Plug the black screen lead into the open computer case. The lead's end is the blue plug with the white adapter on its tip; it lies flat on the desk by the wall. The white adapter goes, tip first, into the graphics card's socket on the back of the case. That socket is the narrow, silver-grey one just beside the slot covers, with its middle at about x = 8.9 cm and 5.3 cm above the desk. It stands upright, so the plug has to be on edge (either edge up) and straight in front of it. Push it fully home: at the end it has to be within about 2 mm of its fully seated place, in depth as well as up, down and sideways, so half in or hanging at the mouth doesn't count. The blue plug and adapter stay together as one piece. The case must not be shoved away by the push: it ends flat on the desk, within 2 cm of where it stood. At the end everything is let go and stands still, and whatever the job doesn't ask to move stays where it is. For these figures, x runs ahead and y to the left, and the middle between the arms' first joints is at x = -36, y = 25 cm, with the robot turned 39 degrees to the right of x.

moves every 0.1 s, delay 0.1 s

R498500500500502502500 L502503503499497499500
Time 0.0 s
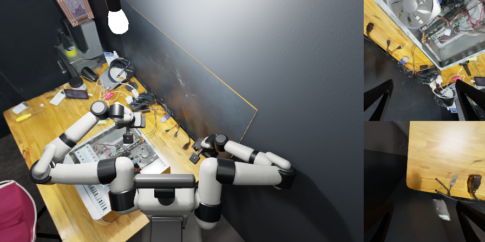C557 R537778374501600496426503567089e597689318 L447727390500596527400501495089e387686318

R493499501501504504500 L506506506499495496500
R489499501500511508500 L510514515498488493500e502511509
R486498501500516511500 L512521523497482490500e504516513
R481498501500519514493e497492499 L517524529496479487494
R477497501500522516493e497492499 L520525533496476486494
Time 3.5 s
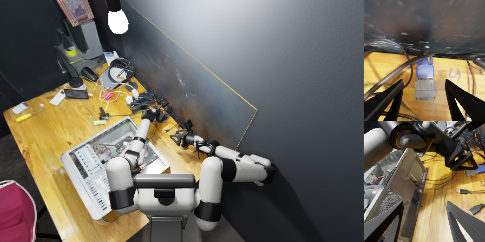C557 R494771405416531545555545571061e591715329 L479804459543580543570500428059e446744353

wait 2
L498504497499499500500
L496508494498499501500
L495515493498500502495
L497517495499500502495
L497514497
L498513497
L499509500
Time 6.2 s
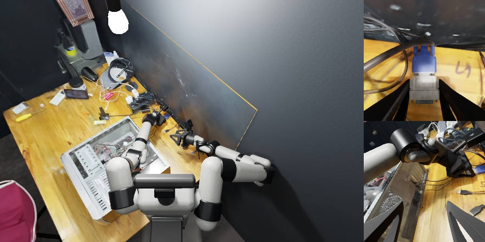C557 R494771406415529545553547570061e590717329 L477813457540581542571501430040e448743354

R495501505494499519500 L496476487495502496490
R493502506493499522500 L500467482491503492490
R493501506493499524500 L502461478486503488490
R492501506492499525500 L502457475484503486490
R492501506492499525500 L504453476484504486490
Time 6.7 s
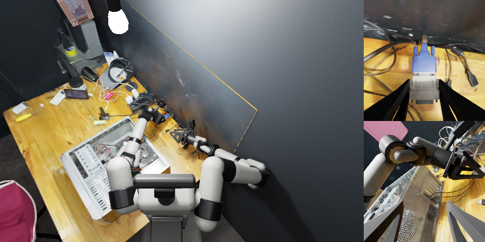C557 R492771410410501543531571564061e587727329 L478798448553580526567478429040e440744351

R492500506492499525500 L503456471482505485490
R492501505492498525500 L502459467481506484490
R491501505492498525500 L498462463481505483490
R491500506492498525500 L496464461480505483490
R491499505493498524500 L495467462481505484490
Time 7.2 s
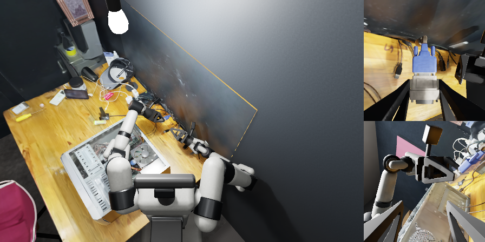C557 R490771414416467544494585552061e578741329 L479778431576565496550438440040e429736352

R492499505494499522500 L495468464482505485490
R494499503495499516500 L497476474487504489490e478480498
R495499501497499510500 L498484483492502492490e483481499
R498499501499499505500 L497491494497500497490
L497497499
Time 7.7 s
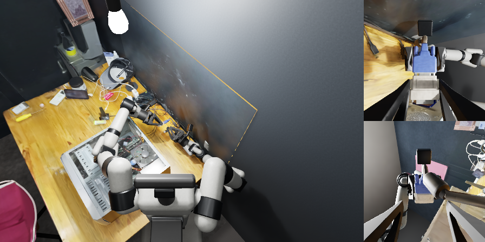C557 R487770416428449547470584545061e570749330 L478765417587544477531416455040e419729351

hold
hold
hold
hold
hold
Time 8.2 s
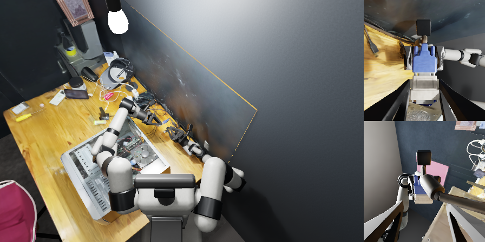C557 R487770416428448547468584545061e569750330 L478765417587544477531416455039e418728351

hold
R497496504500499500495
R493492509499498501495
R489487515
R487483518500499501500
R489487515
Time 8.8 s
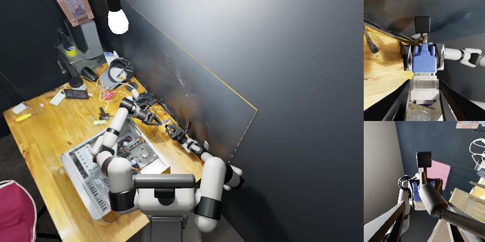C557 R484767420429447546466584543056e567749332 L478765417587544477531416455039e418728351

R492491511
R497497506500500499460
R498497503500500500460
R499497502501500500460
R500498502501501499468
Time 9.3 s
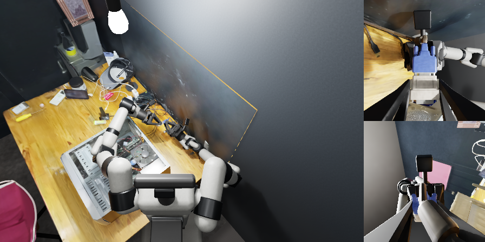C557 R482765423429447545465584542033e565749335 L478765417587545478532417455039e418727351

R499498502500501499468
R499498502500500499468
hold
R500499502
R500498502
R500499502
R500499502
R500499502
R500499502
R500499502
R500499502 L500500499500501500517
R501499502 L500500499500501500517
R500499502 L501500498500501500515
hold
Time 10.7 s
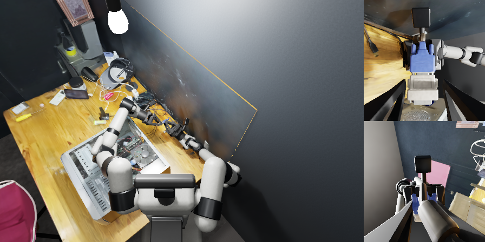C557 R481765423428448546466584542033e565749335 L478765417586544477531416455053e418727351

hold
L498501501
hold
L495496503501500502506
L491493505502501504506
R498504500499500499490 L483489507504504510513
R496508500498500498490 L477488507506506515510e493456508
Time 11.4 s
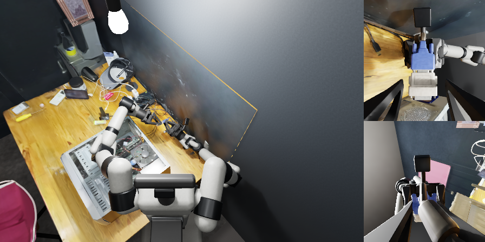C557 R481765423428448546466584542033e565749335 L476764417584549476534418453061e417724352

R490520500493499495490 L475490506508507519511e492454506
R483528500490498492490 L475492505510507522507
R479535499488497490490 L478498500510508523507
R478537498487497490490 L480502497509509522505
R478536499486497490490 L480502497509508522507e499469499
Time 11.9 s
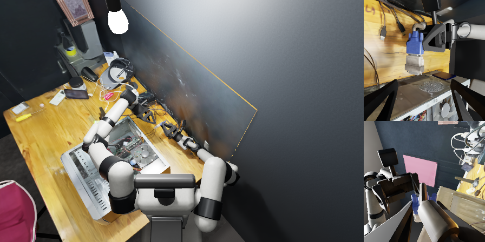C557 R476776424422464551477593530033e562749337 L465762418558577474551441438076e415706354

R477536498486497491490 L478501498509508523505e500469498
R477535498487497491490 L480496500510508522506
R477535498487497490490 L481497500510509522505
R479530496489497492490 L481502496509509522506
R480524495491497494490 L480503497509508522500
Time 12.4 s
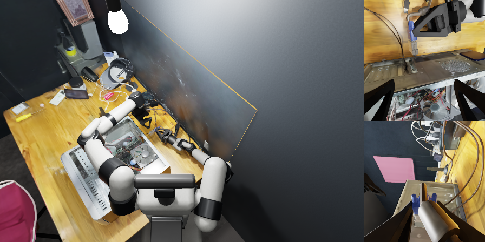C557 R466794424416491553494600507033e555750340 L455764415519596481557473422085e415695353

R482519493494498496490 L482504496508507519500
R484515493496499498490 L485504497507506516500
R488511493497499498490 L489504498505504511500e503491499
R491510494 L492504498503502507500e503492500
R495507495 L498499500502501503500
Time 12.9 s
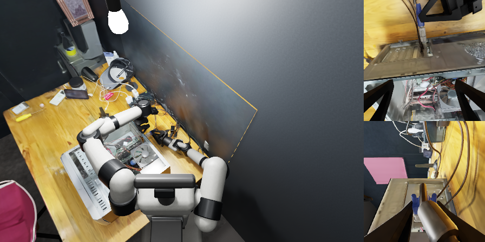C557 R460800423415500553499600499033e550751342 L447768412490599490553497415087e416691352

R497505496 L498498502
R498504496
R498504496
R498504496
R498504497
R498503498
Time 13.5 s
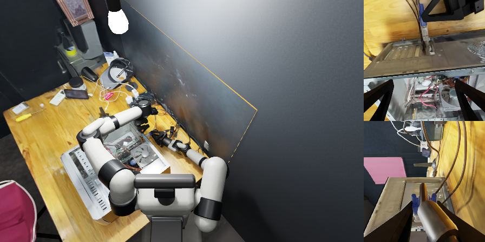C557 R459801422415501552500600499033e549751342 L446767413488599492552500415087e416690352

R499501499
hold
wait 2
R499501497
R497502496
R496503494500499500490
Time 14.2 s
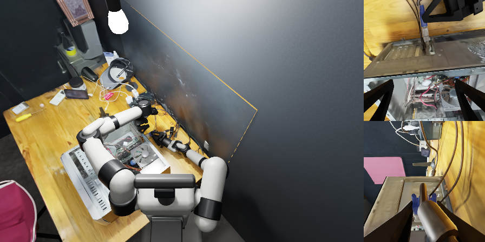C557 R458802422415501552500600498033e549751342 L446767413488599492552500415087e416690352

R496501493
R495500494500498500490
R495499494
R496499496
R495498496
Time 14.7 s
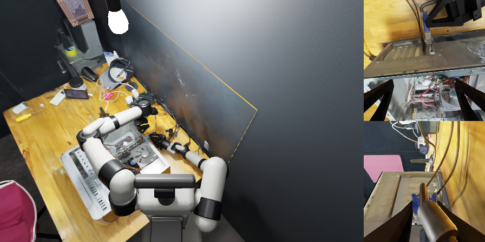C557 R457804419414502551501600498033e549752341 L446767413488599492552500415087e416690352

R495498496
R495497497
R496497499
R496498498
R495498497
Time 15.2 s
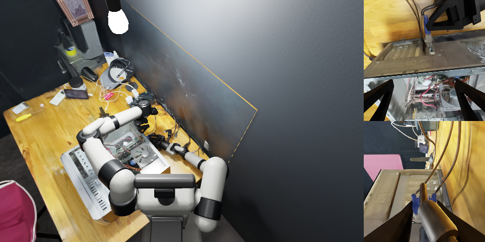C557 R456804417414502551501600498033e549753340 L446767413488599492552500415087e416690352

R494498496
R493498495
R492498494
R492498494
R492498494
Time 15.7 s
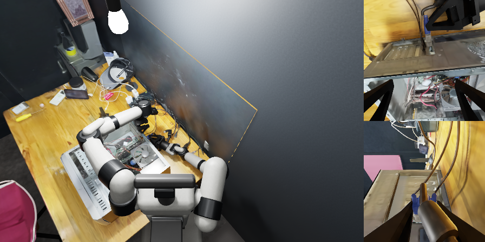C557 R456804418414502552501600498033e549753340 L446767413488599492552500415087e416690352

R492498494
R493498494
R493498494
R493498494
R493498494
R493498494
R493498494
R493498494
R494497495
R495496496
R496496497
R497495498
R497494498
R496494497
R495495496
R494495496
R493495495
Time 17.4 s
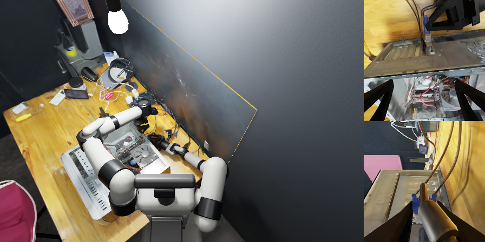C557 R455804418414503552502600498033e549753340 L446767413488599492552500415087e416690352

R492495494
R492495493
R492496493
R493496493499498502490
R493497493499498502490
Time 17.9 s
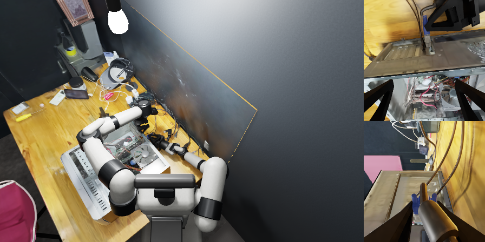C557 R455803418415502552502600499033e549753340 L446767413488599492552500415087e416690352

R493497492500498502490
R493497493
R493498493
R493498493499497501490
R493498493499497501490
R494497494499498502490
R495497494499498502490
R496497495499497502490
R497497496499497501490
R498498496
R498498497
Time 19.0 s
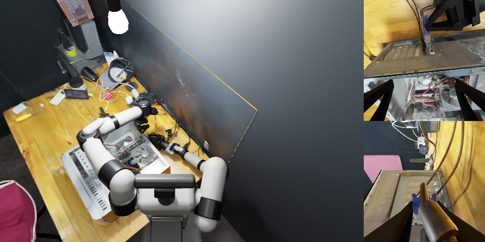C557 R455803418415503552502600498033e549753340 L446767413488599492552500415087e416690352

R497498496
R497498495
R496498494
R496499494
R496499494
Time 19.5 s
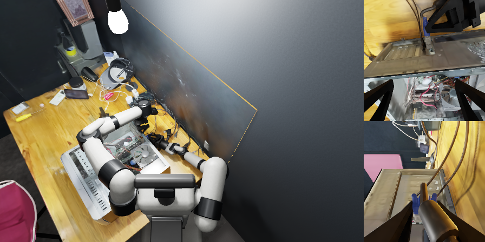C557 R455803417414502551502600499033e549753340 L446767413488599492552500415087e416690352

R496498494
R496498495
R496498495
R496498495
R497498495
R496498495
R496498495
R497499495
R497498495
R494498493
R491499490
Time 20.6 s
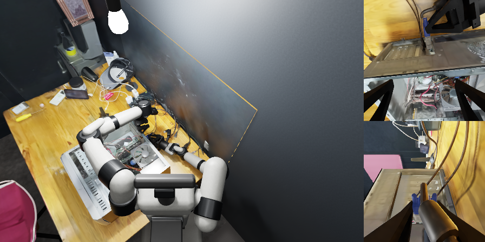C557 R454803417414502552502600499033e549753340 L446767413488599492552500415087e416690352

R489499489
R488499489
R487499488
R486499487
R485499486499497501490
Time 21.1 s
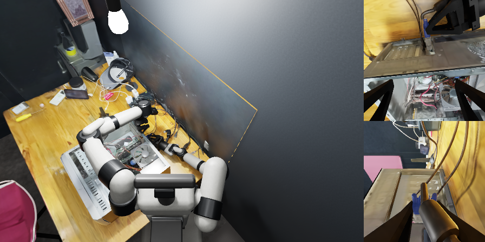C557 R454803417415502553501600499033e549754339 L446767413488599492552500415087e416690352

R484499485499497501490
R485499486499497501490
R486499487499496501490
R487499487499496501490
R487499487499496501490
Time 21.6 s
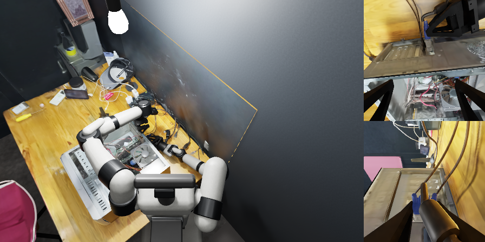C557 R453803416416502554501600499033e549754338 L446767413488599492552500415087e416690352

R487499487499496501490
R487499487499496501490
R487499487499496501490
R487499487499496501490
R487499487499496501490
R494500494499496501490
R501500501499496501490
R500499500499496501518
R499498499500498501518
R499498500500499501516
R502500502
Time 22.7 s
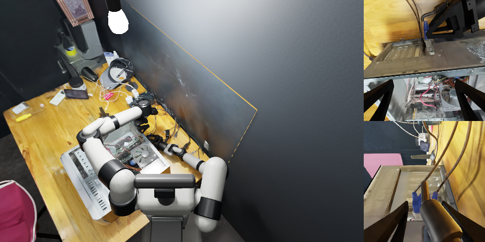C557 R452803415414501550500600498048e548754339 L446767413488599492552500415087e416690352

R503501502
R504501502
R503500502
R505500499
R507500496
R515498490
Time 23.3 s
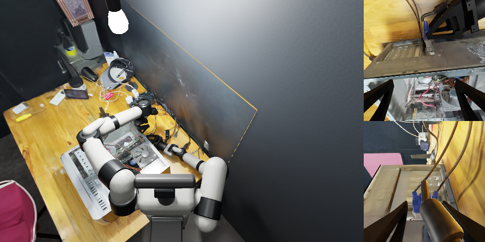C557 R452803415413501550500600498049e549754339 L446767413488599492552500415087e416690352

R519496485
R523488483
R526479484
R526467486
R527463488
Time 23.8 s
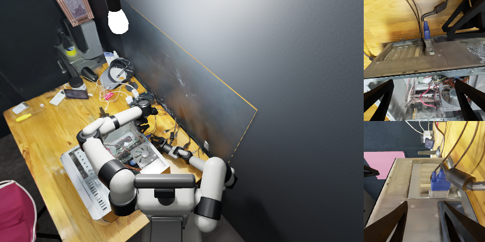C557 R461794407413500549499600498049e562752333 L446767413488599492552500415087e416690352

R521472492
R515483496
R508494498
R503499498
hold
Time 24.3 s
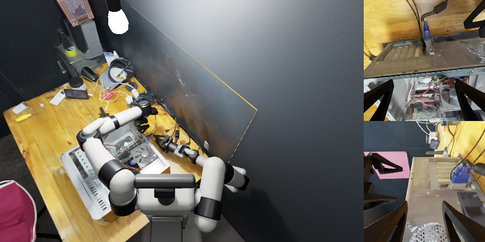C557 R468783404413500550499600499049e572746330 L446767413488599492552500415087e416690352

hold
hold
hold
hold
hold
hold
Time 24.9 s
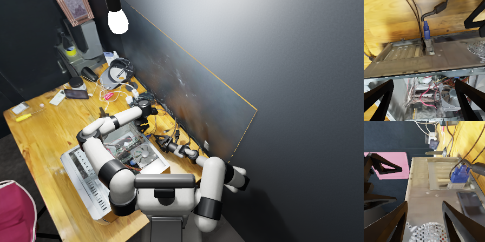C557 R468784404413501550500600498049e573746330 L446767413488599492552500415087e416690352

hold
hold
hold
hold
hold
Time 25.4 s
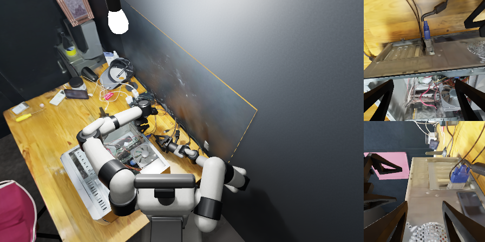C557 R468783404413501550500600498049e573746330 L446767413488599492552500415087e416690352

hold
hold
hold
hold
hold
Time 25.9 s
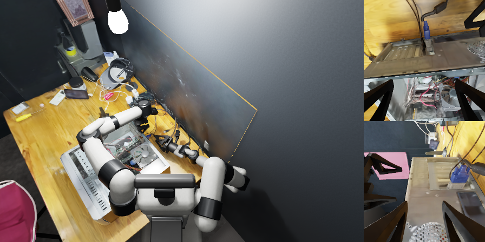C557 R468783404413501550500600498049e573746330 L446767413488599492552500415087e416690352

done
